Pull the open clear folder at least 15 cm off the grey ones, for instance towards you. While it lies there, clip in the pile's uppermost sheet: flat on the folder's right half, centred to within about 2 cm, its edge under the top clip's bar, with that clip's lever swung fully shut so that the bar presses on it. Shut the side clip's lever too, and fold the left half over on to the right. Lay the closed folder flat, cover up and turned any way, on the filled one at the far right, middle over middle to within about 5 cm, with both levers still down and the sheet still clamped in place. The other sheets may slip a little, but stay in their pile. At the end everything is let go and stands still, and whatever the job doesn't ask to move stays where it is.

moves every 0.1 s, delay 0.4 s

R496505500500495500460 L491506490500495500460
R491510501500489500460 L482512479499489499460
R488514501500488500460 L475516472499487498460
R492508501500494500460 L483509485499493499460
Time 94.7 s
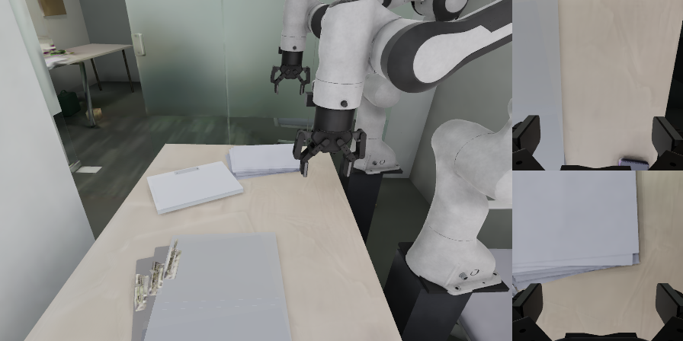C530 R532585537497600501600503501085e653504539 L538589391499600500600501504085e655503396

R493506501500493500469 L485506488499494500460
R492508501500489500478 L484508482499490500469
R488513501500488499488 L477515473499487499479
R492509501500493499500 L484511484500493499488
R492506501500493500500 L485508487499493499500
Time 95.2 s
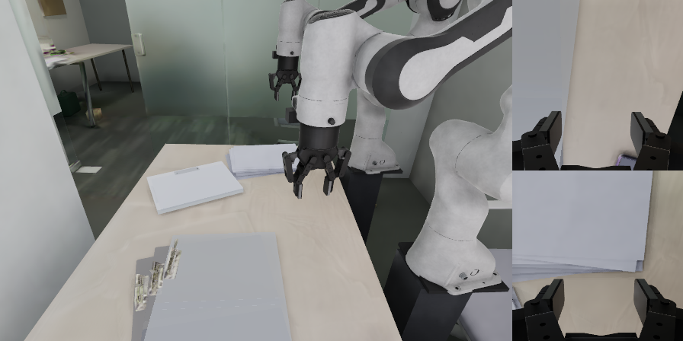C530 R529590537497600501599503516049e648502541 L530594382501600499598500520049e643499397

R491507501500490501500 L484507483499489499500
R489512501500488500500 L476514473499488499500
R493509501500493499500 L483511484500494499500
R492507501500493500500 L486508486499493499500
R490507501500489500500 L484508483499489499500
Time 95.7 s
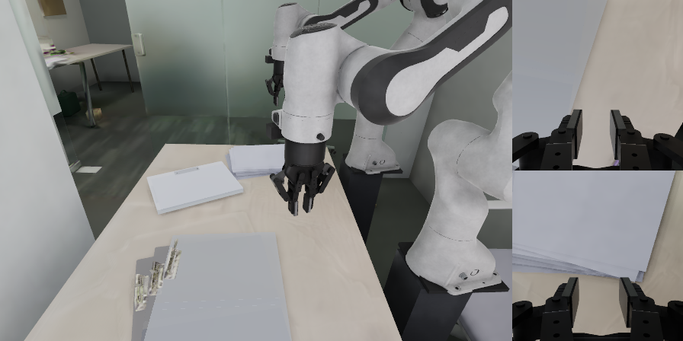C530 R525594537497600500594502533032e642500542 L522599373502600498593499538023e632497396

R488513501500488500500 L477515474499488499500
R492509502500494500500 L483512484499493499500
R493506501500493500500 L486508486499493499500
R492507501501489500500 L483507483499489499500
R488512501500488500500 L477514473499488499500
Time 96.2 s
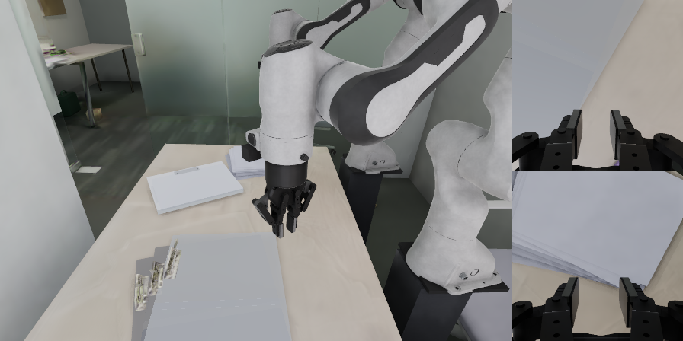C530 R520599538498600500586502550032e636498543 L513604363504600498584498554023e618496393

R491509501500494500500 L484512483500494499500
R493507501500493500500 L486508487499493499500
R492507500500489500500 L484507483499489499500
R488513501500488499500 L476514474499488499500
R491509502500494499500 L484512483500493499500
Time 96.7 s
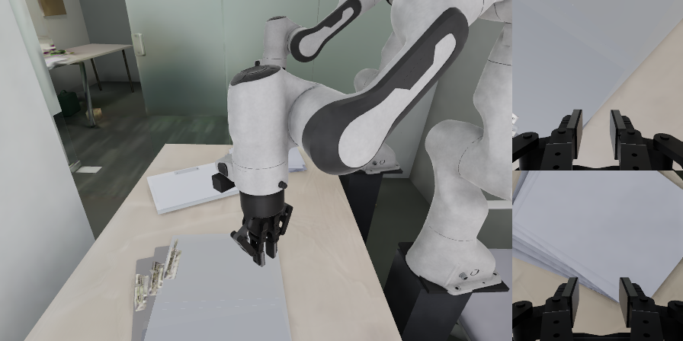C530 R516604538498600500577502564032e628497544 L503611352506600497573497568023e603498388

R492507501500493500500 L485508487500493499500
R492507500500489500500 L483507484500489499500
R489512501500488500500 L476514474499487499500
R491509501500494500500 L484513485500493499500
R492507500500494500500 L486508488500494499500
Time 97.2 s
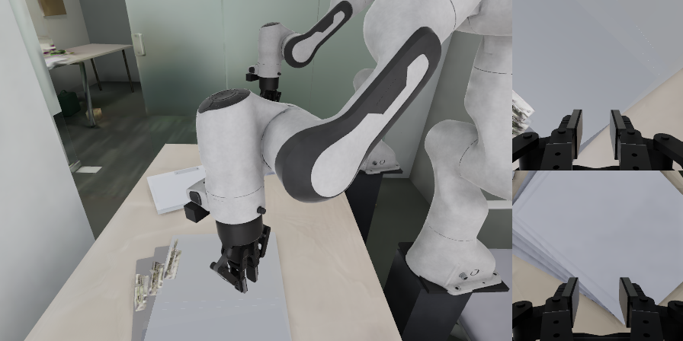C530 R512608539499600500567501574032e622496543 L495616344508600497562498578023e592502384

R492508500500489500500 L483507484500490499500
R488512501500488500500 L477514473499487499500
R491509501499494500500 L484513485500493499500
R492507500499493500500 L485508488500493499500
R491508500500489500500 L483506484500489499500
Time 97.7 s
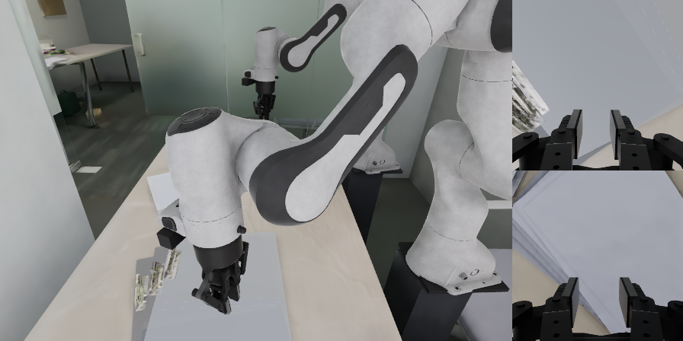C530 R508612539499600500551500586032e616496543 L487620335509600497546498589023e581508380

R488513501500488499500 L476514473500487499500
R492509500500493499500 L485514484500493499500
R492506500500493500500 L485509487500494499500
R492507500500490500500 L483506484500490499500
R489513501500488500500 L476513474500487499500
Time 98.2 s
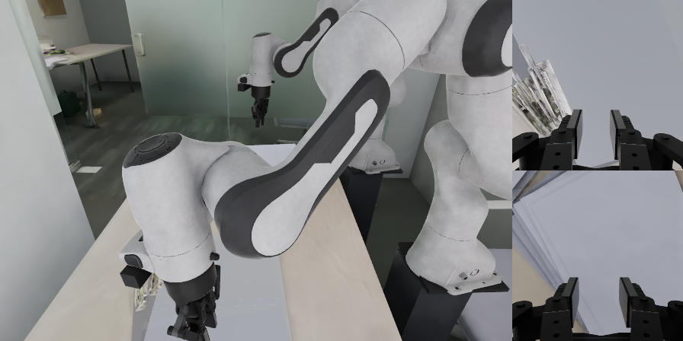C530 R504618539499600500534500594032e609496542 L478626324511599498528499596023e571517375

R491509501499493500500 L485513484500493499500
R492506500499494500500 L486508489500494499500
R494505500500492500500 L486504489500492499500
R493509500500493499500 L484509482500492499500
R493509500500494500500 L487512485500493499500
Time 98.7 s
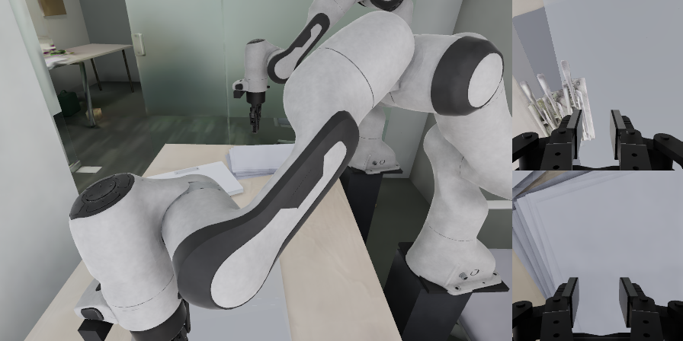C530 R500623540500600500518500598032e601497540 L469633314513599500511499599023e560529369

R493505501500495500500 L489506491500494499500
R496502501500497500500 L493500496500497500500
R496504500500496500500 L497501498
R495506500499494500500
R493507500499494500500
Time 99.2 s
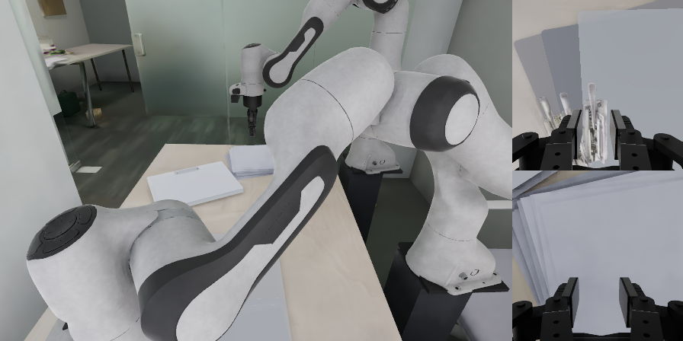C530 R497626540500600500506500600032e596499539 L462637307514599500498500600023e554541365

R493506501500494500500
R494505501500494500500
R495506500500495500500
R496505500500497500500
R497502500
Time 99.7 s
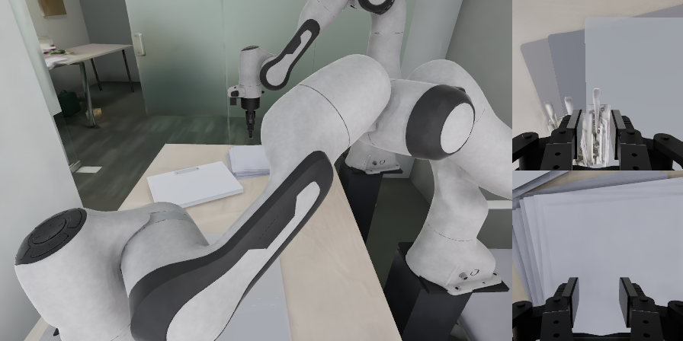C530 R495628540500600500496500600032e593499538 L461637306514599501496500600023e553543364

hold
hold
hold
hold
R501512490 L501509500
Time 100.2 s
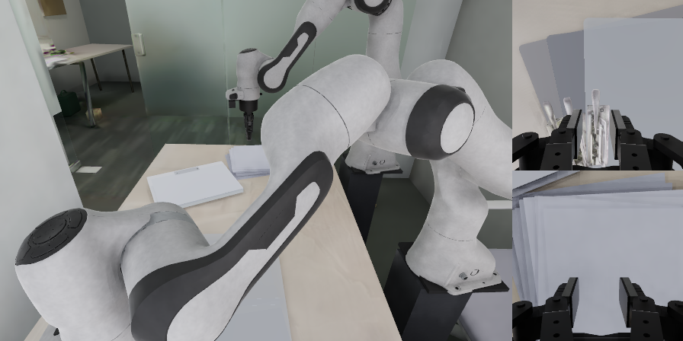C530 R493630540500600500490500600032e590501537 L461637307514599501496500600023e553544364

R502523480 L502517500
R502531474 L502523500
R501530476 L501522499
R501524481 L501517499
R501521483 L501514499
R500516487 L500511499
R499514491 L500510500
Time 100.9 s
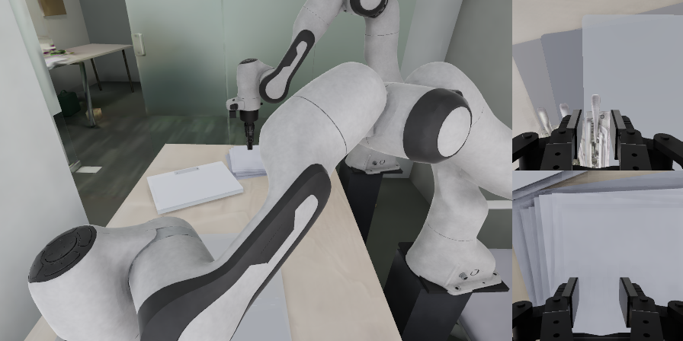C530 R494639532500600500490500599032e585503535 L462644307514599501496500600023e553545364

R499513495 L500509500
R499513496 L501509500
R499510496 L500507500
R499505498 L500504500
R499505499 L499504500
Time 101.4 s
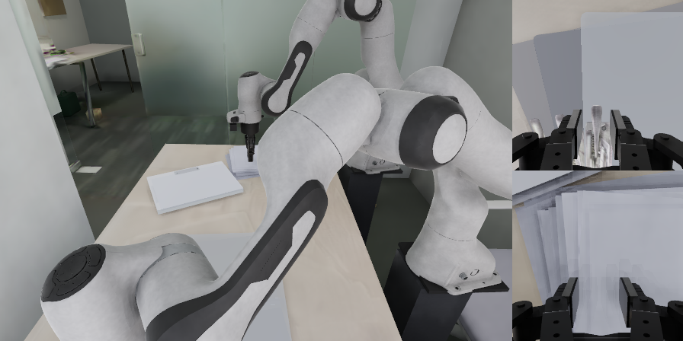C530 R495648525500600500490500600032e579506531 L463650307514599501496500600023e552547363

R499507500 L500506500
R499509500 L500508500
R498509500 L500508500
R498506500 L499504500
R499503500 L499502500
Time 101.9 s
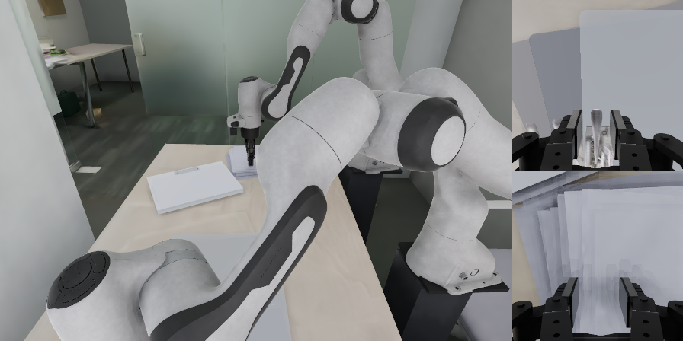C530 R495652524500600500490500600032e576507530 L463653307514599501496500600023e552548363

hold
hold
hold
R499500499500500500468 L499501500500500500477
R500500499500500500468 L500500500500500500477
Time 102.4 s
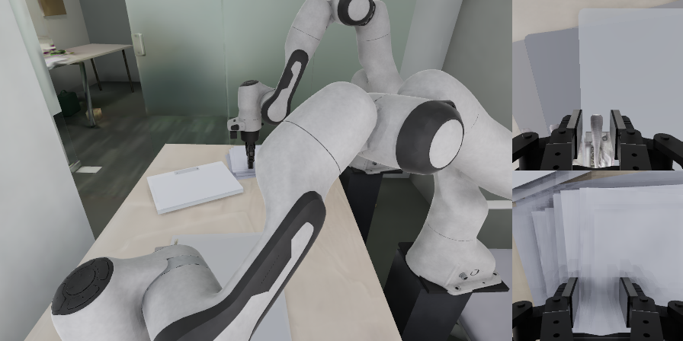C530 R495655524500600500490500600032e574509530 L464655307514599501496500600023e551549363

R500500500500500500471 L500500500500500500481
R500500500500500500481 L500500500500500500490
R500500500500500500490 L500500500500500499492
R500500500500500500491 L500500500500500499492
R500500500500500500491 L500499500500500500492
R500500500500500500491 L501499499
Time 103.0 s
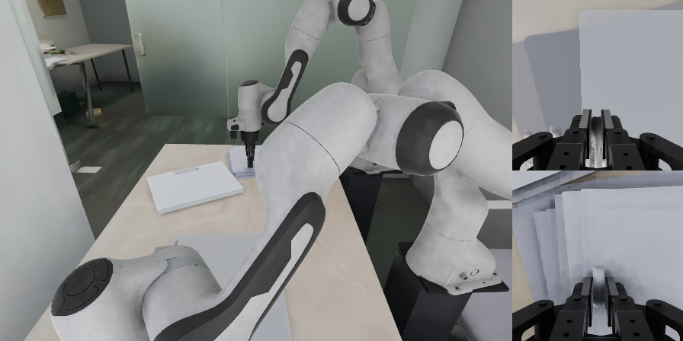C530 R495655524500600500490500600010e574509530 L463655307514599501496500600008e551549363

R502489496500499500491 L508498513500498504492
R503478492500498500491 L515496526500496507492
R504479493 L514496525499496506492
R505482494500498499491 L518498520499496504492
R505484493501497499491 L521499517499495504492
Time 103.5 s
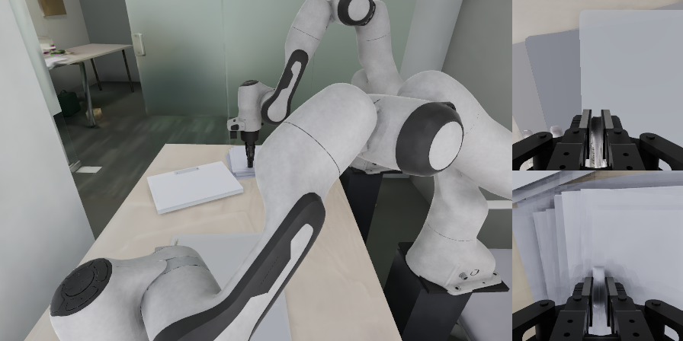C530 R495655524500600500490500600009e574508530 L463655307513599501496500600008e552548363

R504482491501497500491 L522499518500496504492
R509482483500496500491 L524497519499496504492
R513487477500495500491 L523498517499495504492
R512489476500495500491 L524499515499495503492
R511492475501496500491 L523498514500496503492
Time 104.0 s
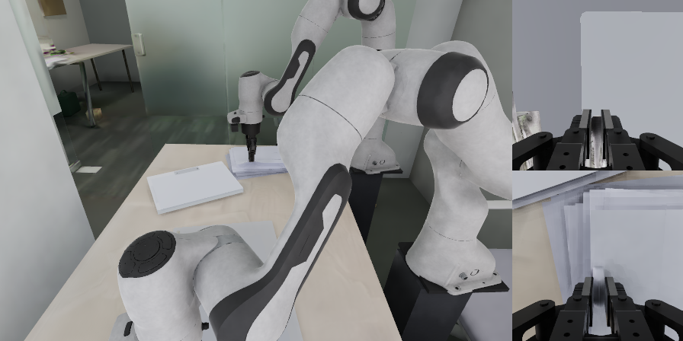C530 R496644519500600500485500599009e581504531 L472654318504600501488500599008e558532369

R512498475501495500491 L522498512500497503492
R514500468501494500491 L526499514499496503492
R509499480 L517498509
R508498483500498500491 L515498508499498502492
R510499479500497500491 L519499508500497502492
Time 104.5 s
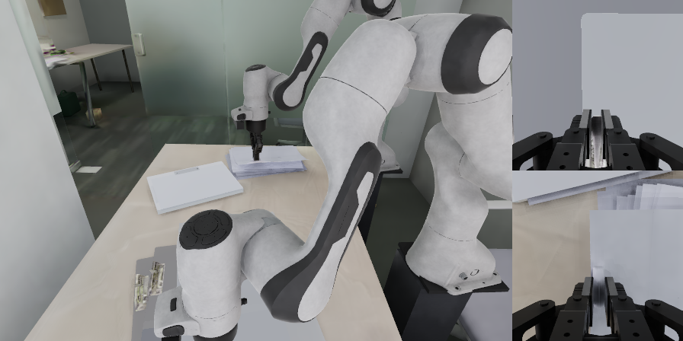C530 R501639507500600500476500597009e588501530 L483653326498600500481500598008e566521374

R515499465500496500491 L528499512500496502492
R510499478 L518498508
R507500484501499500491 L515498507499498502492
R508500479501498500491 L519499508499498502492
R514500465 L529499512499497503492
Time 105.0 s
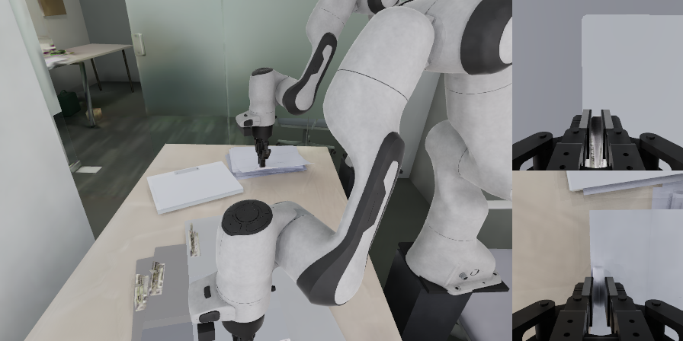C530 R507638493500600500469501595009e590501528 L494653332495600499476500597008e572515377

R508501478 L518498507
R505502484 L515498505499498502492
R506502478 L519499507500498501492
R513502463 L529499511499497502492
R508501478 L519498507
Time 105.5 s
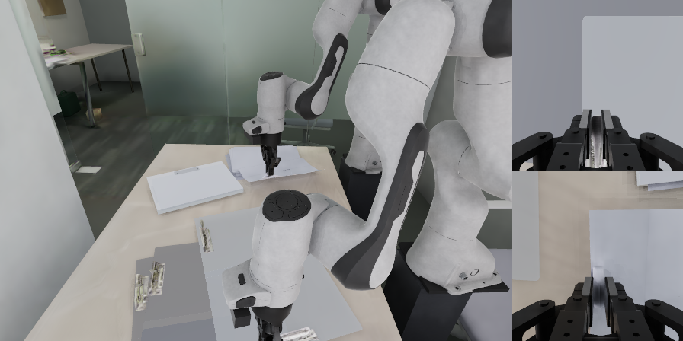C530 R513638480501600500466501594009e591501525 L504652336492600498473500596008e579509379

R505501484 L516499506499499502492
R506502478 L519500507500499502492
R512503464 L529499510499498503492
R511505464 L532498511499498503492
R505505469 L529498511499498503492
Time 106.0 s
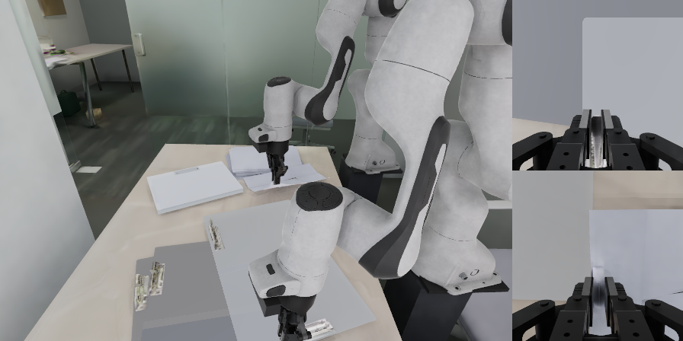C530 R517639468501600500466501594009e590503520 L514652340489599496470500595008e586505381

R503505472 L526499510499499503492
R503506469 L514499505
R501507469 L504499501
R499507473 L497499498
R498509473
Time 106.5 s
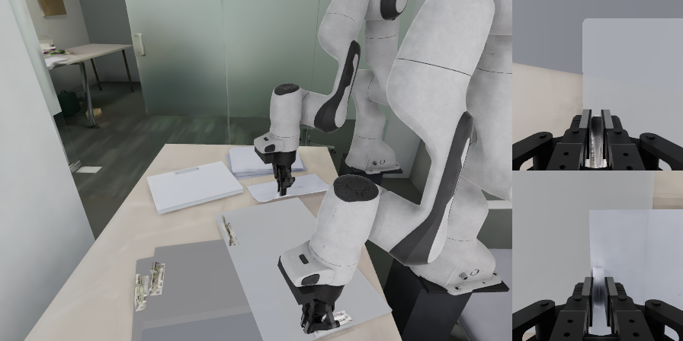C530 R522641451501600500466501594009e587505515 L528651345485599495467500594008e593502383

R495510472
R496508476
R495510476
R493510474
R494509478
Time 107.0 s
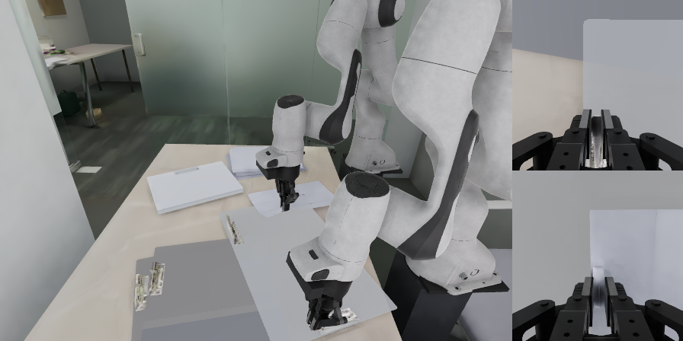C530 R523645436501600500466501594009e583511507 L530651346484598494467500594008e595501384

R494510477
R492509475
R493508477
R494511476
R492509478
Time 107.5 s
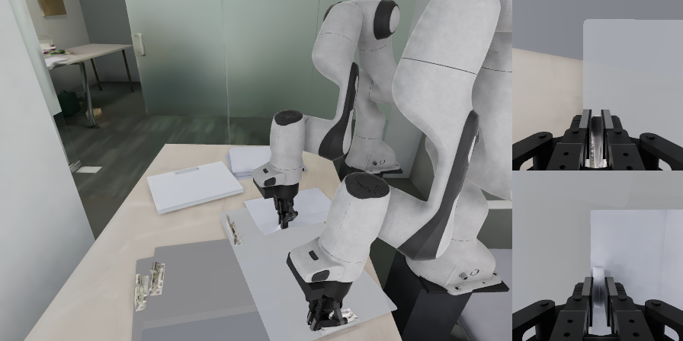C530 R521650423501600500466501594009e577519499 L530651346484599494467500594008e595501384

R492506480
R489505487
R484501493
R486501495
R489502496
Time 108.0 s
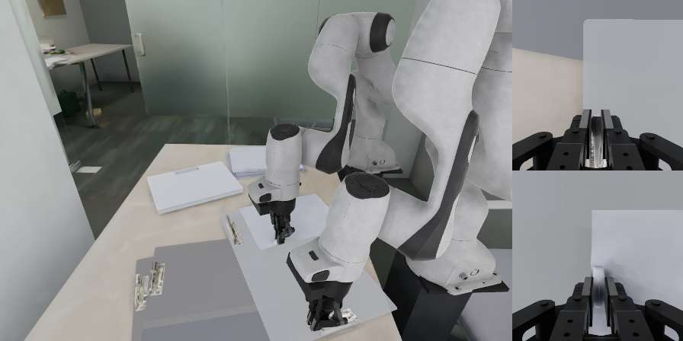C530 R518655411501600500466501594009e573526492 L530651346484599494467500594008e595501384

R490501496
R488500496
R492501498
R495501499
R494500499
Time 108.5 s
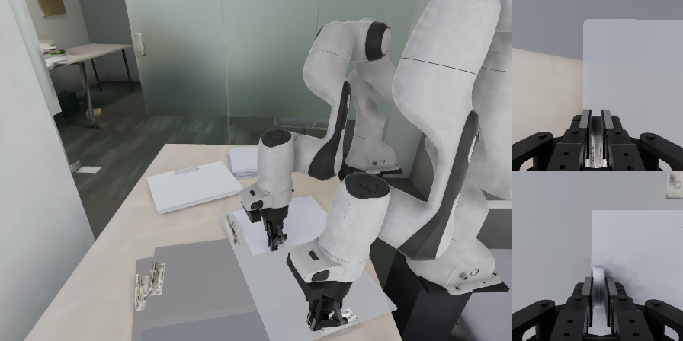C530 R512656407501600500466500594009e571532490 L530651346484599494467500594008e595501384

R491500498
R491501498
R492501498
R495500499
R497500500
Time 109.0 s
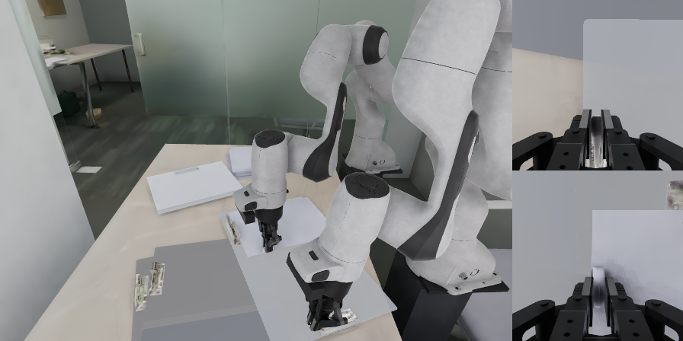C530 R509656406501600500466500594009e569534489 L530651346484599494467500594008e595501384

hold
hold
hold
R499500500500500501531 L500500500500500500514
R499500500500500501531 L500500500500500500512
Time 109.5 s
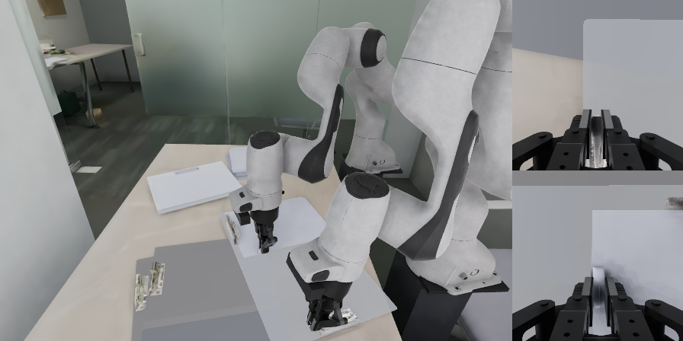C530 R506656405501600500466500594009e568536488 L530651346484599494467500594008e595501384

R499500500500501501530 L500500500500500500511
R500501500500501500521
R500500500500500500512
hold
hold
hold
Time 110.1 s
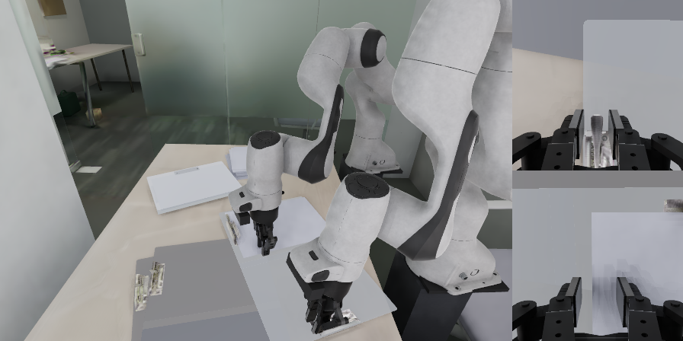C530 R506656405500600500467500594032e568536488 L530651346484599494467500594020e595501384

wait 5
R499486504497494497500
R497472507493488494500
R497476508495492494500
R491488515495492495500
R489498518494487494500
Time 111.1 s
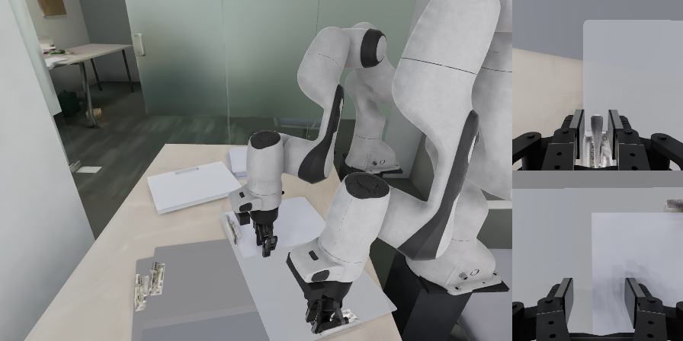C530 R506655405501600500465501594040e568535489 L530651346484599494467500594020e595501384

R487496517494491495500
R483494521495493495500
R488497517494490495500
R486498519494491494500
R479498525494491494500
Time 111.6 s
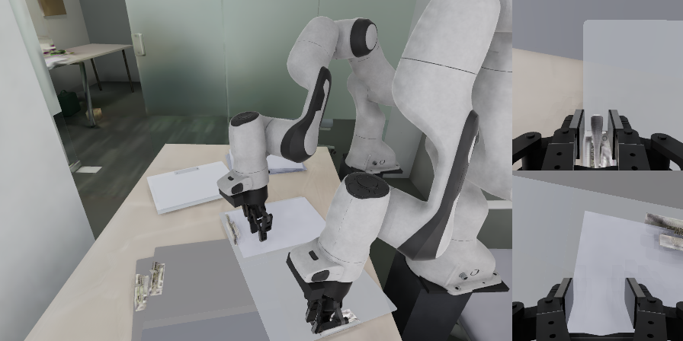C530 R501647412511599490449514585040e563531498 L530651346484599494467500594020e595501384

R482497521494488494500
R485498517495490495500
R482497521495491494500
R482497522494489494500
R483497520494491494500
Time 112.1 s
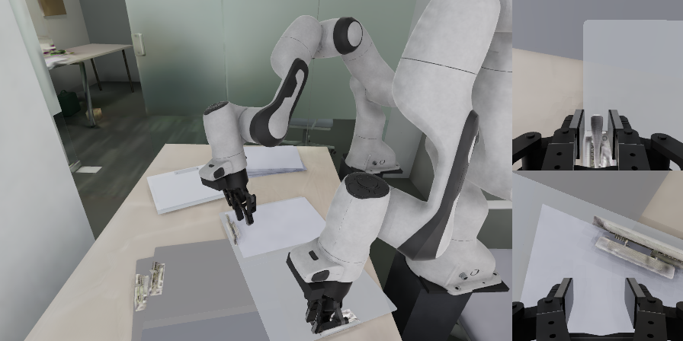C530 R492645424522596483437527573040e556532508 L530651346484599494467500594020e595501384

R482500521494490494500
R483503521493487493500
R486502515495492495500
R490511511495492495500
R499519505493487495500
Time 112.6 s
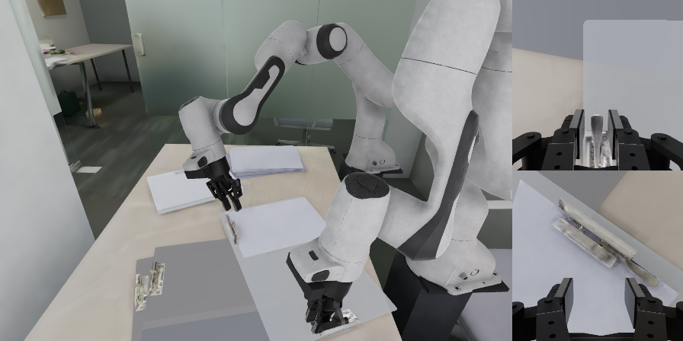C530 R482644436535592479428540557040e549539515 L530651346484599494467500594020e595501384

R499524501496492496500
R496522500
R502508491
R505501486
R503496490
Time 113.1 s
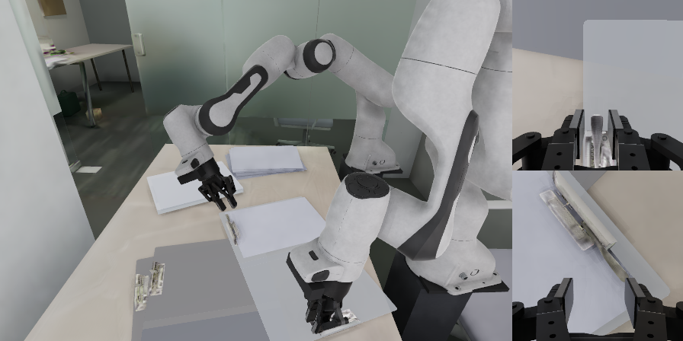C530 R478650443548585478423553537040e543550517 L530651346484599494467500594020e595501384

R502492494
R504484493
R506478490
R508478487
R508481486
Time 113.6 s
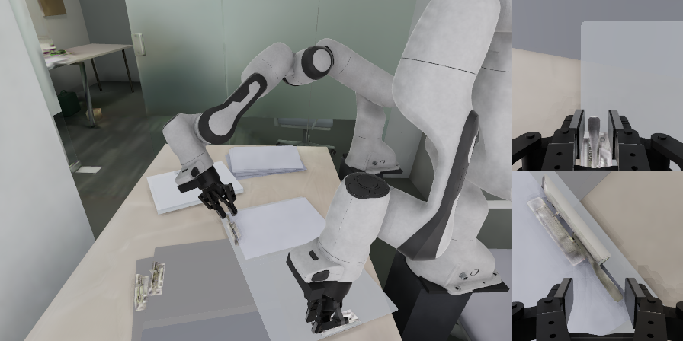C530 R479653439548585478423553536040e542554515 L530651346484599494467500594020e595501384

R509486483
R509487480
R510491476
R511495474
R511504473
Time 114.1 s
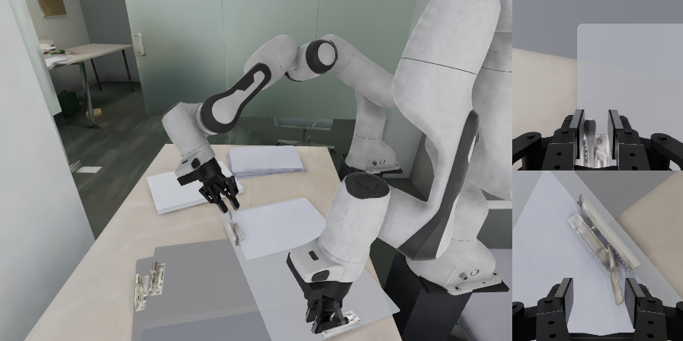C530 R482642433548585478423553536040e544550514 L530651346484599494467500594020e595501384

R511509472
R509518474 L495499498503500494500
R508523475 L491498496505500488500
R504518485 L489496494503500489500
R509509482500504500500 L491497495502500492500
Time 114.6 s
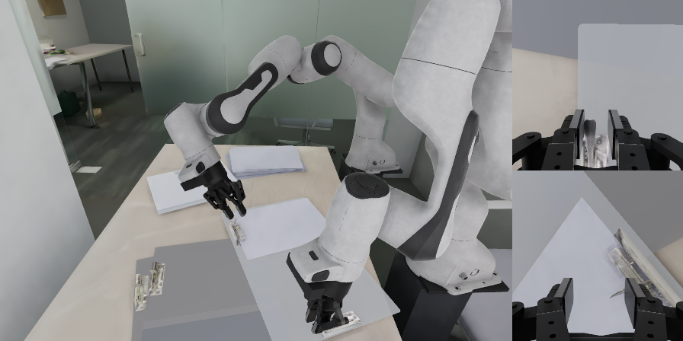C530 R488640420548585478423553536040e546551508 L530651346484599494467500594020e595501384

R515500477501509501500 L496501499503500491500
R523502470501511501500 L492498496504500489500
R524505471501510502500 L490497493503500491500
R521505473501510501500 L496499495503500493500
R519503474501510501500 L501501494502500494500
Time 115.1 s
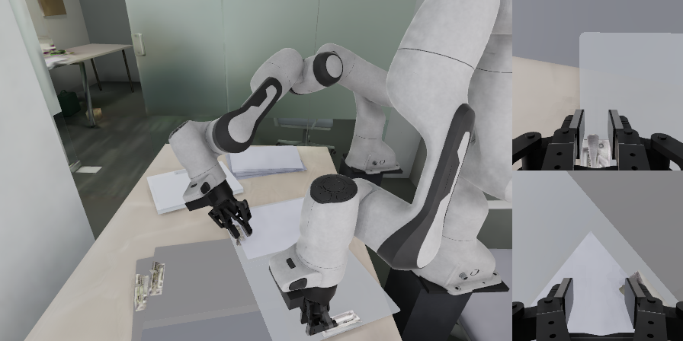C530 R492647409547585476425553540040e547557502 L527650345500600500467500594020e593502383

R521503472501510501500 L501500494502500495500
R521504472501511501500 L501500494501500496500
R521505473501511501500 L502501495501500497500
R520504473501510502500 L501500497
R521504472501510502500
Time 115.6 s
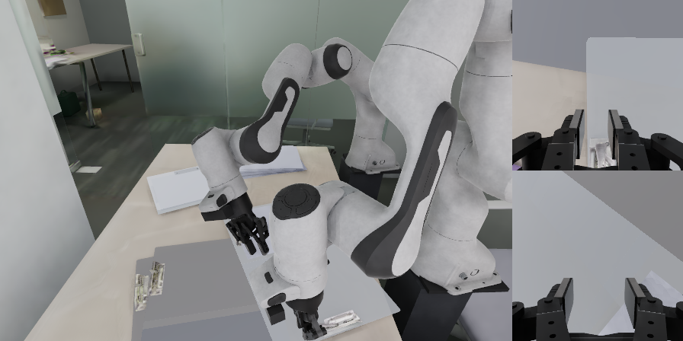C530 R504649393540586469433550554040e551551498 L525650342514599505467500594020e587504382

R520504473501510501500
R511503485500506501500
R507505488500504501500
R506506488500505500500
R511507483501504500500
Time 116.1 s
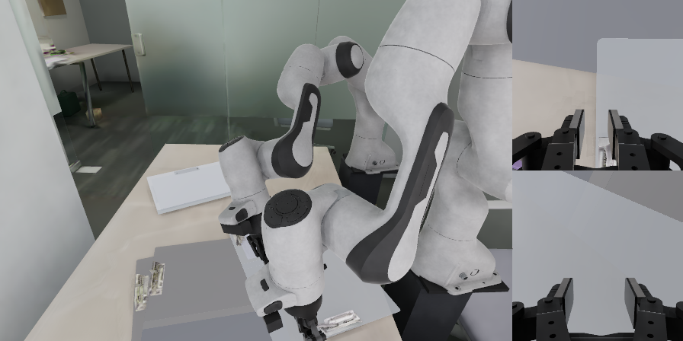C530 R514651380533588464442548566040e556549492 L525650340518598506467500594020e585505381

R510506484501503501500
R504504489500503501500
R500502495
R500506498
R501507498
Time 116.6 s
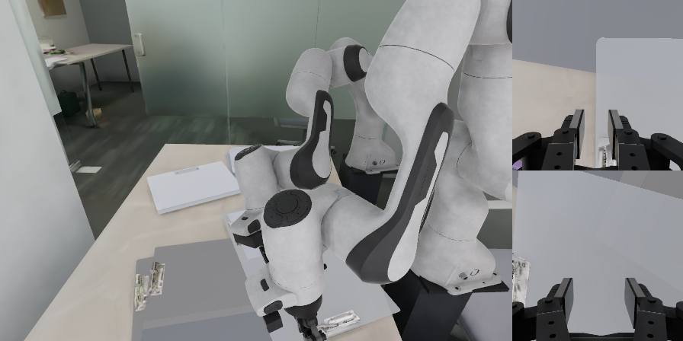C530 R521653370528588462448547571040e559551488 L525650340518598506467500594020e585505381

R500508497
R501509497
R501511498
R501510498
R500506498
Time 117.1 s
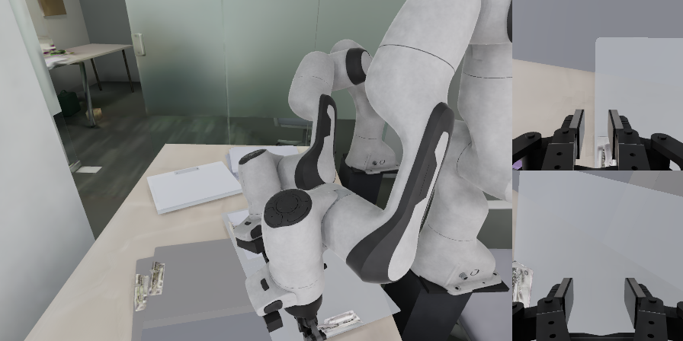C530 R521655368527588461450547572040e560553486 L525650340518598506467500594020e585505381

hold
hold
hold
R500502501
hold
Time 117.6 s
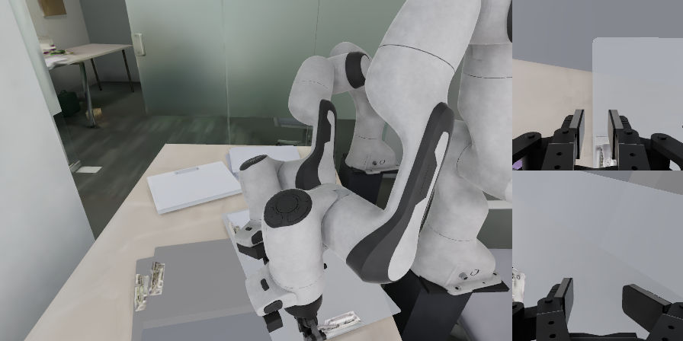C530 R522658367527588461450547572040e560555485 L525650340518598506467500594020e585505381

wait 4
L504500500
L508500500
L510500500
L509500500
L510495501
L512489503
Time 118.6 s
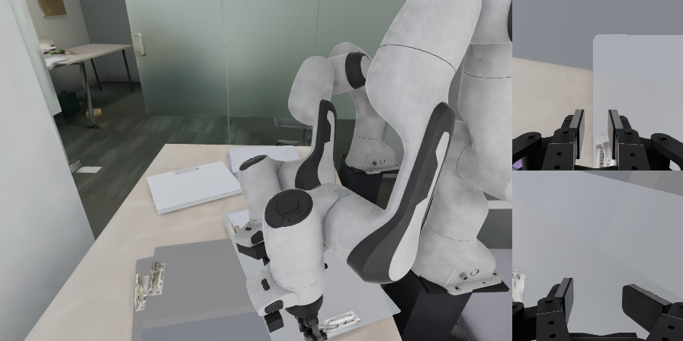C530 R522658367527588461450547572040e560555485 L526650340518598506467500594020e586505381

L516484504499500501500
L519484506499500503500
L521489506498500504500
L521493506498500504500
L521497506497500504500
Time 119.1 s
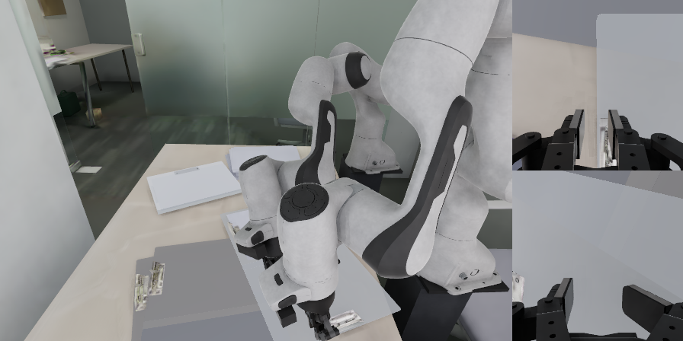C530 R522658368527588462450547573040e560555485 L531647341517598506467500594020e592502382

L521499506497500504500
L522503506498500504500
L521506506498500504500
R499486505503496504500 L517509504498501504500
R497473511506493507500 L515511504498500504500
